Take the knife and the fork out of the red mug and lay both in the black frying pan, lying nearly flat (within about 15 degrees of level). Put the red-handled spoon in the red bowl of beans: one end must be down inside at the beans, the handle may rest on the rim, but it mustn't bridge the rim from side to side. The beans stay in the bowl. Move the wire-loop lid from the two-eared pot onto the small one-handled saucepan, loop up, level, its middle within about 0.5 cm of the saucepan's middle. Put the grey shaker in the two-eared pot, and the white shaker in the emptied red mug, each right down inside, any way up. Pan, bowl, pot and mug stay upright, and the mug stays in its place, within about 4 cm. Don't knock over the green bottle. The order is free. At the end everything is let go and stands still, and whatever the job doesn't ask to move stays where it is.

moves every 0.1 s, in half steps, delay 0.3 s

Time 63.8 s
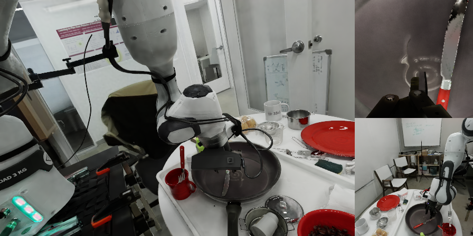C520 R513608378510596525406501533048e470450335

R447382490466456497500
R436398487466456497500
R430414481466456497500
R419436474466456497500
R410452475466454497500
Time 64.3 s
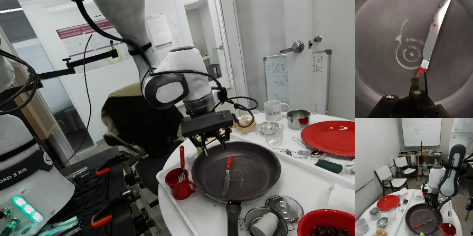C520 R508586378506599508401506510048e453427350

R400472474467456499500
R397486476468456498500
R419496481477466500500
R429500482478470499500
R440502482481472500500
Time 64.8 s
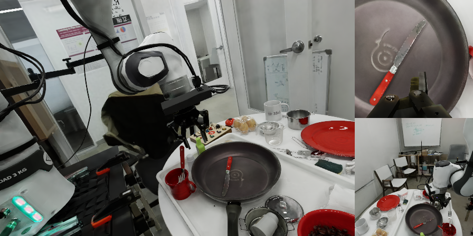C520 R493575375509599488402506482048e435415361

R448502480483474499500
R457502486486478499500
R465502488488482500500
R472502489490484499500
R478502490491484501500
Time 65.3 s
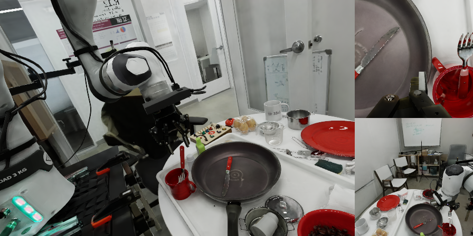C520 R480575372512596476406503465048e424413368

R480504491493486500500
R483504491493486500500
R489504493495488499500
R490504492493488500500
R488504491493488500500
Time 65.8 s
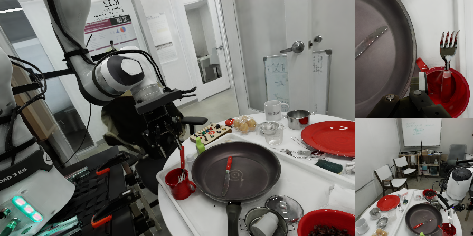C520 R474575371514595472409501459048e420413371

R493504492496490500500
R498506492496492500500
R503504493497492499500
R506504494497494499500
R506504494497494499500
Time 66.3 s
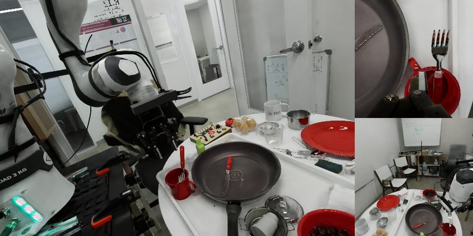C520 R471575371515594470410500456048e417413372

R504506495498494501500
R504506495
R505504497
R505504497
R506504499
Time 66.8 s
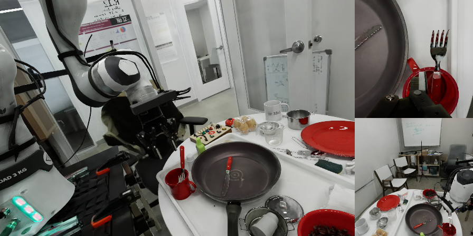C520 R471575371516594470411500454048e417413372

R507502503
R504502507
R502502508
R501502506
hold
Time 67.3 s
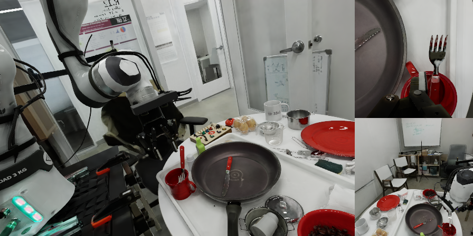C520 R471575369515594469412499453048e418413372

hold
hold
hold
R502514496
R504526491502498499500
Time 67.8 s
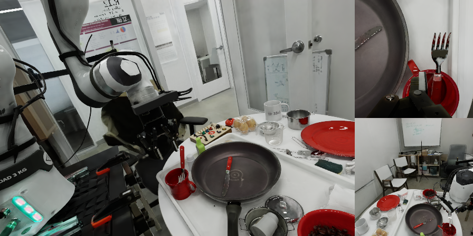C520 R472575370516594469412499453048e418414373

R507554481500496500500
R511574472500494500500
R513578471497494499500
R517578471497494499500
R519570477497494499500
R517560482
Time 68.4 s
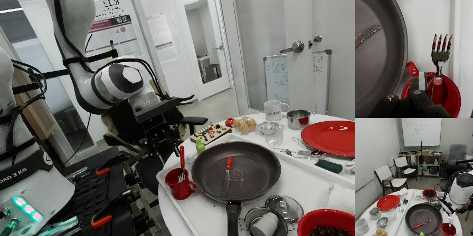C520 R472581368516594471412500452048e422418378

R516548488
R514538492
R513530494
R511524496
R510522497
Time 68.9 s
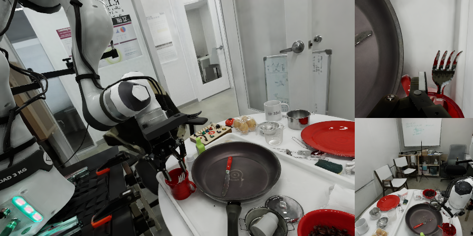C520 R474593364516594470414498449048e428431388

R508518498
R508518498
R508518498
R508512498
R507508500
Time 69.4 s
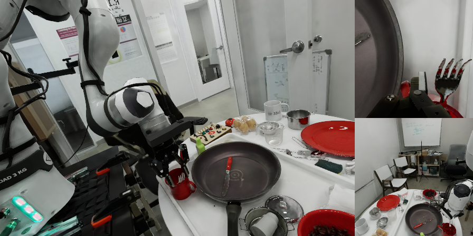C520 R475597362516594470414498449048e430436391

R505502501
R507500503
R505498504
R504498502
R504498502
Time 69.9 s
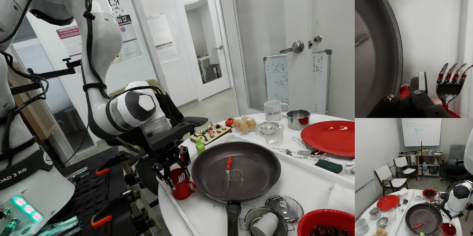C520 R475599362516594470414498448048e431438392

hold
hold
hold
hold
hold
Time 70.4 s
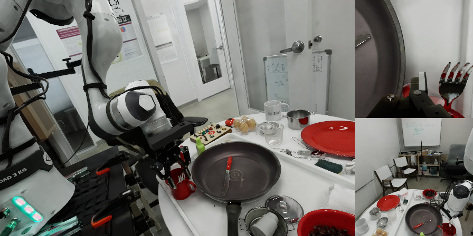C520 R475599362516594470414499450048e431438392

R499500498500500500460
R499500498500500500460
R499500498500498500460
R499500498500498500463
R499500498500498500472
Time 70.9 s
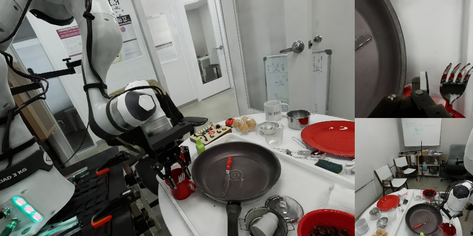C520 R476599362517594470413500450041e431438392

R499500498500498500476
R499500498500498500476
R499500498500500500476
hold
hold
hold
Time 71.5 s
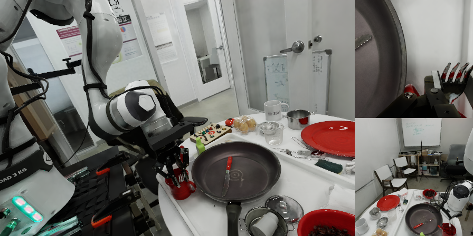C520 R476599362517594471413500450024e431438392

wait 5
R499488498
R499478498
R507456481
R518434468
R526414458503500501490
R527402456508502505490
R517390471519506512490
R511382487530512519490
